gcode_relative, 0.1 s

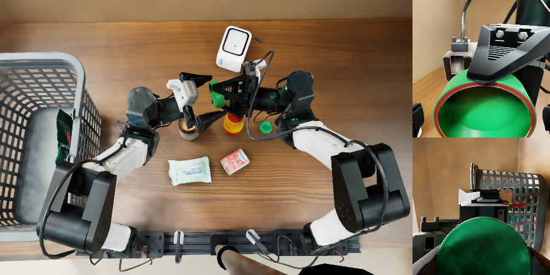R 350 1 245, 15 99 -1, -2 -1 -100, 68. L 350 9 242, 33 -94 -1, -94 -33 1, 92. Camera 27 34 908, 31 0 -95, -1 -100 0

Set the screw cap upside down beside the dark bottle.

T1 G91 G1 X0.0 Y0.0 Z0.0 A0.0 B0.0 C0.0 S56.9
T2 G91 G1 X0.3 Y-0.4 Z0.9 A0.0 B0.0 C0.0 S56.6
